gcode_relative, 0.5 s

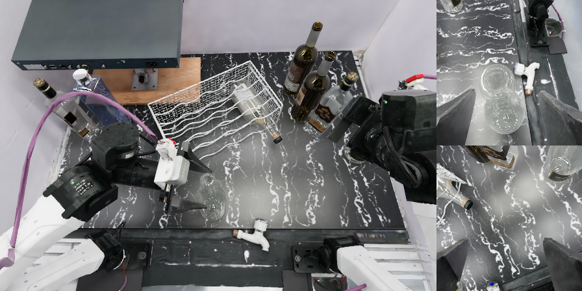R 242 -300 284, 67 -20 -71, -44 -88 -17, 87. L 134 35 268, -8 -96 -26, -100 9 -1, 73. Camera -9 -7 789, 42 2 -91, 1 -100 -2

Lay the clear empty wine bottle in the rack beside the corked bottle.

T2 G91 G1 X-5.5 Y-10.4 Z-4.3 A0.3 B0.2 C-1.2 S69.5
